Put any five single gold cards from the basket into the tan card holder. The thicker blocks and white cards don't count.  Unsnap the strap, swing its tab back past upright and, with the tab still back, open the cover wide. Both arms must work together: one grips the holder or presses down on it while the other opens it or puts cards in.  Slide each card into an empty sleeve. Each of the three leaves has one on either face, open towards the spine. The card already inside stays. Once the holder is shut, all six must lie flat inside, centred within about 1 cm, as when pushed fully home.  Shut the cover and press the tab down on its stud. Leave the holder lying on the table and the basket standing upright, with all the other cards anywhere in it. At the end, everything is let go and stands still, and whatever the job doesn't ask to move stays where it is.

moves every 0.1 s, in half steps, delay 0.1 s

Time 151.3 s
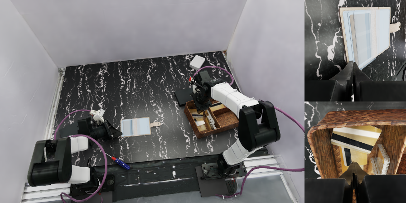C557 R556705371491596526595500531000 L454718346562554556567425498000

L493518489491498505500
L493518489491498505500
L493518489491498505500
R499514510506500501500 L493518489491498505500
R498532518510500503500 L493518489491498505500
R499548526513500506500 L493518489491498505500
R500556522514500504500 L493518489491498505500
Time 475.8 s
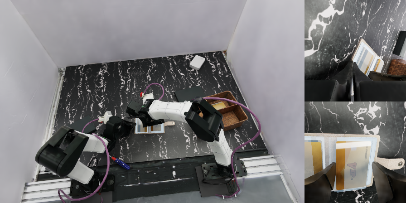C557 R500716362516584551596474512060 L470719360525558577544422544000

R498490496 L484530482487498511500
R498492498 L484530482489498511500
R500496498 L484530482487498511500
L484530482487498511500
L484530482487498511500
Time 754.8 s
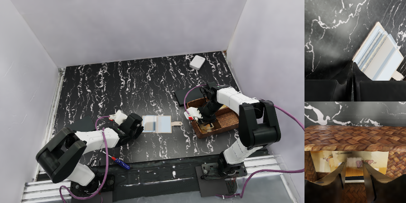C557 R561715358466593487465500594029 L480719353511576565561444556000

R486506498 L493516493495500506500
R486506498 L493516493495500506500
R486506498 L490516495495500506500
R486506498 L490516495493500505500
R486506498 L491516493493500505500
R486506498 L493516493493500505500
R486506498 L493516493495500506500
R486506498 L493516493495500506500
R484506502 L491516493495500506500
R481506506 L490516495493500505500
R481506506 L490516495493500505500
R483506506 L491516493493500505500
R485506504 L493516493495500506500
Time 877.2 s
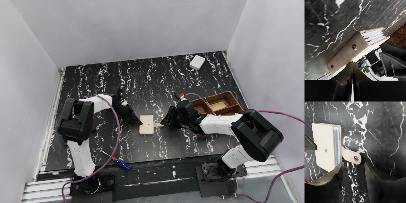C557 R511714359442566548578562508036 L481715358568573497560447559000

R493518505 L496530500501500508500
R493510505 L496530500501500508500
R493502505 L496530500501500508500
R493498505 L496530500501500508500
R496500504 L496530500501500508500
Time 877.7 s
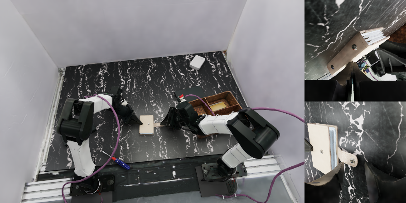C557 R511716359442566548578562508036 L481715358568573497560447559000

R496500504 L498530498501500508500
R496500504 L496530500501500508500
R496500502 L496530500501500508500
L496530500501500508500
L498530500501500508500
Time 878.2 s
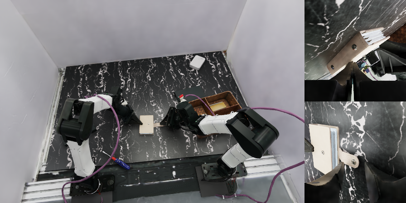C557 R511716359442565549577563508036 L481715358568573497560447559000

L496530500501500508500
L496530500501500508500
L496530500501500508500
L496530500501500508500
R490504499500500498488 L496530500501500508500
R478504500500500498488 L496530498501500508500
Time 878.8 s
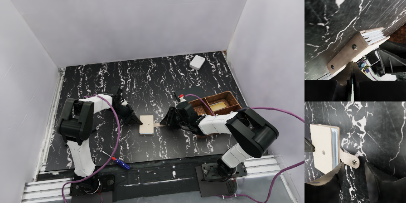C557 R510716359441565549577563509033 L481715358568573497560447559000

R472498501500500500490 L496530498501500508500
R465482504 L496530500501500508500
R469464505 L496530500501500508500
R475450509 L496530500503500508500
R473436511 L496530500503500508500
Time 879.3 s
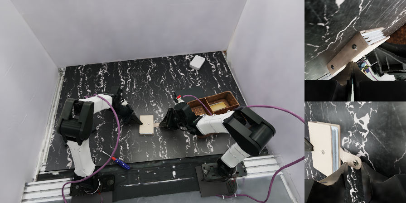C557 R508717358442566547578562509024 L481715358568573497560447559000

R469424511504502504500 L496530500501500508500
R459418508505502507500 L496530500501500508500
R457420507506502505500 L496530498501500508500
R470442503 L496530498501500508500
R484460502 L496530500501500508500
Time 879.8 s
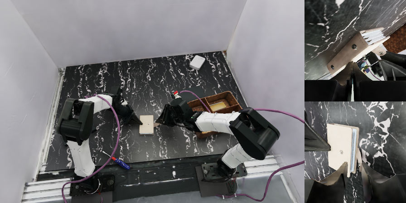C557 R503708359440565547577563511024 L481715358568573497560447559000

R494472503500506500500 L496530500503500508500
R495474506500506500500 L496530500503500508500
R491472505502506502500 L496530500501500508500
R491470507504504504500 L496530500501500508500
R491478505504504504500 L496530500501500508500
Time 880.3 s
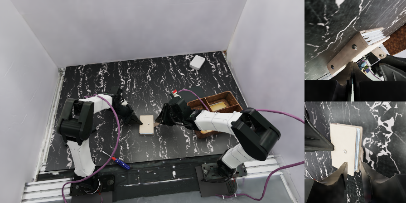C557 R502707359442567547578562509024 L481715358568573497560447559000

R496488504 L498528498501500506500
L498528498501500506500
L498526498501500506500
L498526498501500506500
L498526498501500506500
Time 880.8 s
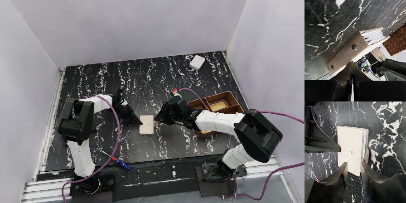C557 R502704360441565549577563508024 L481715358568573497560446559000

L498526498501500506500
L498526498501500506500
L498526498501500506500
L496526498501500506500
L496526498501500506500
L496526498501500508500
R494508499 L496526498501500508500
R486514498 L496526498501500508500
R474514499 L496526498501500508500
R464516498 L496526498501500508500
R464520498 L496526498501500508500
R466514502 L496526498501500508500
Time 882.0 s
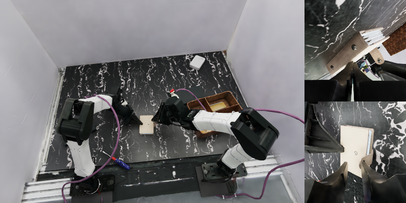C557 R497706358442566547578562509024 L481715358568573497560446559000

R473500509 L496526498501500508500
R475498511 L496526498501500508500
R479500510 L496526498501500508500
R475504507 L496526498501500508500
R475506507 L496526498501500508500
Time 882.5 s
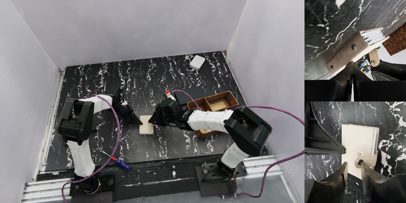C557 R494707358442567547578562509024 L481715358569573497560446559000

R475508509 L496526498501500508500
R475510507 L496526498501500508500
R479506508 L496526498501500508500
R485504508 L496526498501500508500
R489500509 L496526498501500508500
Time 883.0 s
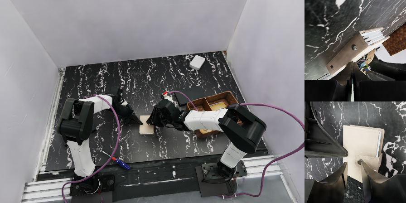C557 R491709358442567547578562509024 L481715358569573497560446559000

R491496509 L496526498501500508500
R491496509 L496526498501500508500
R491496509 L496526498501500508500
R493496507 L496526498501500508500
R495496506 L496526498501500508500
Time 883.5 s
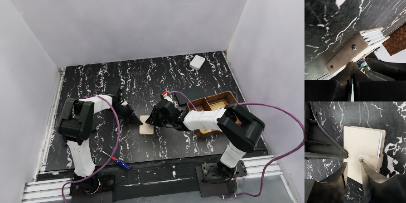C557 R490709359442566548578562509024 L481715358569573497560446559000

R498496502 L496526498501500508500
L496526498501500508500
L496526498501500508500
L496526498501500508500
L496526498501500508500
L496526498501500508500
R494504499 L496526498501500508500
R490508499 L496526498501500508500
R490514499500502500500 L496526498501500508500
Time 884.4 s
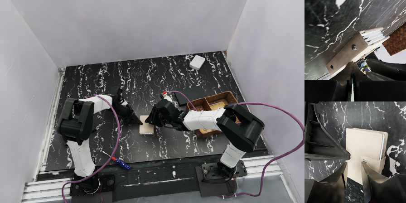C557 R489709359442565549577563509024 L481715358569573497560446559000

R492520499 L496526498501500508500
R498520502 L496526498501500508500
R500522502 L496526498501500508500
R504518500 L496526498501500508500
R504522500 L496526498501500508500
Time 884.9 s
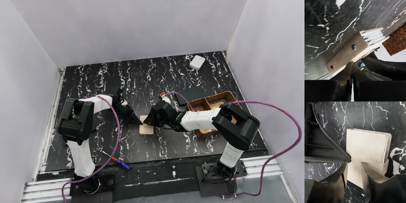C557 R487710360441564549577563509024 L481715358569573497560446559000

R508528497 L496526498501500508500
R511530495 L496526498501500508500
R513530493497500494500 L496526498501500508500
R515530490497500494500 L496526498501500508500
R517530490495500491500 L496526498501500508500
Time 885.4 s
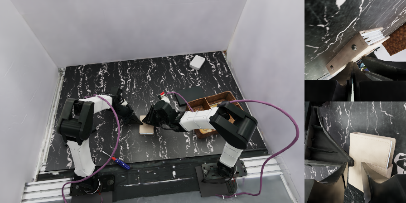C557 R486710361440562550575565510024 L481715358569573497560446559000

R517530490495500491500 L496526498501500508500
R519530488495500491500 L496526498501500508500
R519530488495500491500 L496526498501500508500
R517528490495500491500 L496526498501500508500
R517528490495500491500 L496526498501500508500
R517528490495500491500 L496526498501500508500
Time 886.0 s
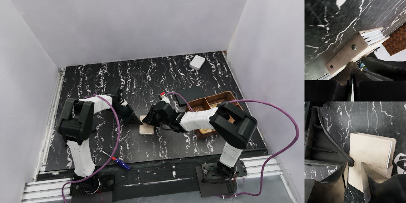C557 R486711361439561551575566510023 L481716358569573497560446559000

R517526490495500491500 L496526498501500508500
R515526490493500491500 L496526498501500508500
R515526490493500489500 L496526498501500508500
R515524490493500489500 L496526498501500508500
R515524490493500489500 L496526498501500508500
R513522491495500491500 L496526498501500508500
R513520491495500491500 L496526498501502508500
R513520491495500491500 L496526498501502508500
R513520491495500491500 L496526498501500508500
R513520491495500491500 L496526498501500508500
R513520491495500491500 L496526498501500508500
R513520491495500491500 L496526498501500508500
R513520491495500491500 L496526498501500508500
R513520491495500491500 L496526498501500508500
R513520491495500491500 L496526498501500508500
R513508491495500491500 L496526498501500508500
R513496489495500491500 L496526498501502508500
R515488490495500491500 L496526498501502508500
R515482488495500491500 L496526498501500508500
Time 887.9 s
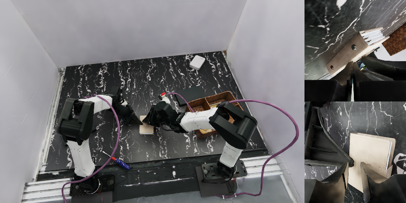C557 R486711361439561551574566509022 L481716358569573497560446559000

R515488490497498494500 L496526498501500508500
R511494493 L496526498501500508500
R506498497 L496526498501500508500
R506504497 L496526498501500508500
R509508495 L496526498501500508500
R511514495 L496526498501500508500
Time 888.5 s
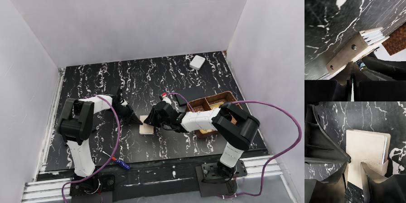C557 R488711360441563550576565508022 L481716358569572497559446560000

R509514495 L496526498501502508500
R511518495 L496526498501502508500
R513524495499498494500 L496524498501500508500
R513524495499498494500 L496524498501500508500
R513524495497498494500 L496524498501500508500
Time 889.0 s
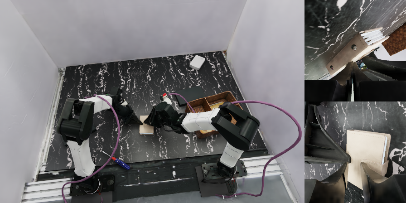C557 R488711360440561551575566509022 L481716358569572497559446559000

R513524495497498494500 L496524498501502508500
R513524495497498494500 L496524498501500508500
R513524495497498494500 L496524498501500508500
R513524495497498492500 L496524498501500508500
R513524495497498492500 L496524498501500508500
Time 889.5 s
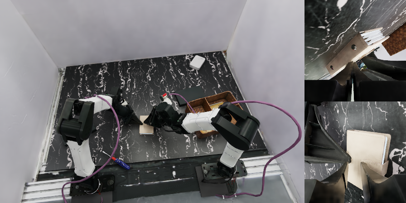C557 R488711360440561551575566509022 L481716358569572497559446559000

R513524495497498492500 L496524498501500508500
R513524495497498492500 L496524498501500508500
R513524495497498492500 L496524498501500508500
R513524495497498492500 L496524498501500508500
R513524495497498492500 L496524498501500508500
R513524495497498492500 L496524498501500508500
R513524495497498492500 L496524498501500508500
R511502495497498492500 L496524498501500508500
R509482495497498492500 L496524498501500508500
R513462495497498492500 L494502497501500508500
R517442496497498494500 L492480497501500510500
R528422497 L486458496501502510500
R534404504 L480438496501502510500
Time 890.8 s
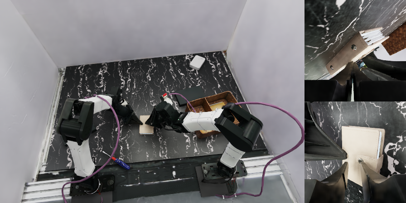C557 R492711357445569548580560505022 L481715358569573497559446560000

R533382510507496509500 L464418496503502508500
R526356521514496520500 L452398495506502503500
R501362526519496526500 L456396497508502497500
R477378528521494530500 L460406502509500495500
R458396530521494530500 L472424497507502495500
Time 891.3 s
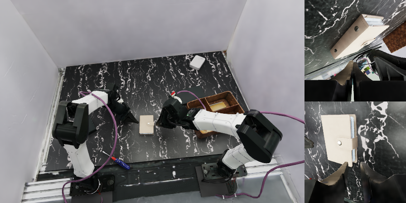C557 R504706354453576544586552501022 L475708357564577496563451561000

R452402533521494532500 L483436494505504494500
R450400537522496535500 L484438496507504495500
R447396538524496535500 L486436500509502495500
R449400541524496535500 L483434504511502493500
R456410537523498531500 L483432504511500493500
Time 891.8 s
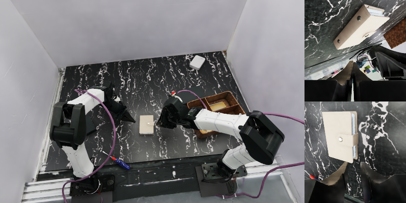C557 R503702354450575544584555503022 L472704356563577494564453561000

R467436529519498524500 L487438507511500493500
R478466518512500515500 L491444505511500493500
R487488511507500509500 L497448506511502493500
R491496507 L497450506511502493500
R496502504 L497450506511502493500
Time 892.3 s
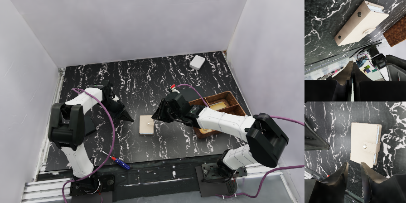C557 R499693358442565549577563508022 L471703356563577494564453561000

R500508500 L497450506511500493500
R502512496 L499454506511500493500
R504514496 L500466504507500495500
R504514496 L504484500503500494500
R504514496 L504498498
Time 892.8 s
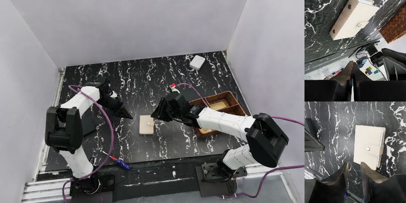C557 R498692359441563550576564509022 L470696358564577499563448558000

R504514496 L504504496
R504514496 L502506496
R504512496 L500508496
R504510496 L500508496
R504506496 L500508496
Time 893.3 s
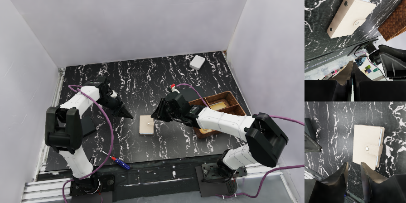C557 R498693359441564550577564509022 L470695357566575498562447558000

R504506498 L500510496
R504504498 L500510496
L500508496
L500506500
hold
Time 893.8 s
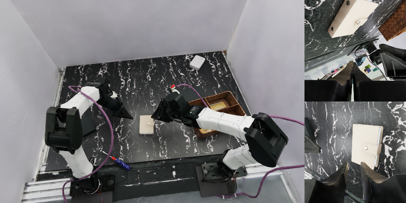C557 R498694358441564549577563509022 L470696356566575497562448558000

hold
hold
hold
hold
hold
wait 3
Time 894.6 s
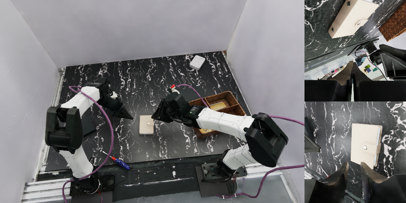C557 R499694358442565549577563509022 L470696357566575497562448558000

hold
R504486500500500500540 L492488499500500500540
R508476501500500500540 L486478498500500500540
R514464504500500500540 L478468498500500500540
R513448506502500502530 L474458497500502500540
R511434509506500505525 L474450497504504500540
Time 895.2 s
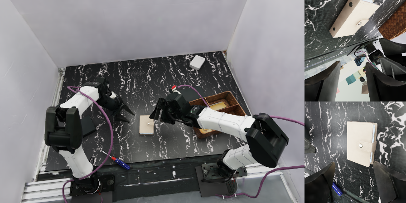C557 R501695357444568548579561506071 L469696357566575497561449560048

R505426509507498507513 L474446495504504500536
R505426509507496507500 L475448491504504500514
R507430507506496505500 L475446489504504500508
R503444506506496505500 L481452492504504500500
R498456504506494503500 L489460493506504501500
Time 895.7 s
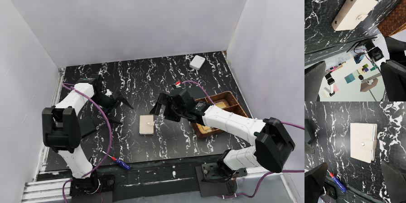C557 R504687359444567549579562505090 L464690357566575497561450561090

R496466502506494503500 L495466491506504499500
R494468503506494505500 L497472494506504499500
R491466507508496505500 L497472494508504499500
R491462509509496507500 L496472496508504499500
R491466507510496505500 L498472498508504499500
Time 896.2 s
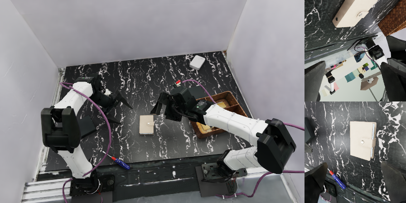C557 R504686358444568548579561506090 L463689356565575496562450560090

R494476503506498505500 L498478500506502499500
R498486502 L500488500
hold
hold
hold
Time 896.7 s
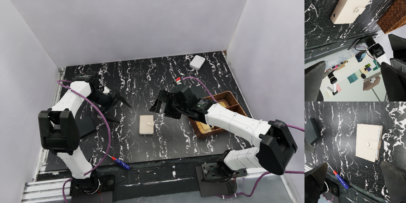C557 R503682359442565549577563508090 L463686356566575498562447558090

hold
hold
hold
hold
L500504500
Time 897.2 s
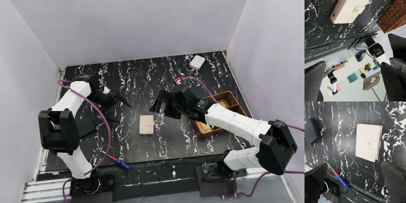C557 R503682359442565549577563508090 L463686356566575498562447558090

L500504500
L500504500
hold
hold
hold
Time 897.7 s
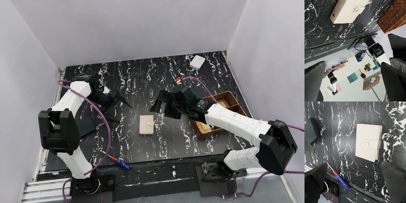C557 R503682359442565549577563508090 L463686356566575498562447558090

hold
hold
hold
hold
hold
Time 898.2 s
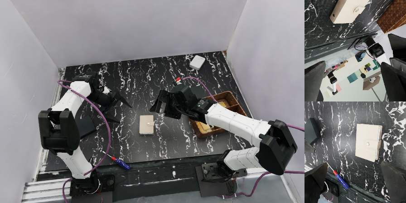C557 R503682359442565549577563508090 L463686356566575498562447558090

done
